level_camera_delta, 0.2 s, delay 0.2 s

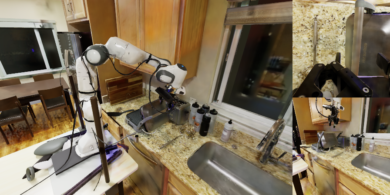R 132 505 876, -23 94 26, -62 -34 71, 66. Camera 1089, 0 44 90, 100 0 0

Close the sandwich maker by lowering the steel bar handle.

R490523511499500500484
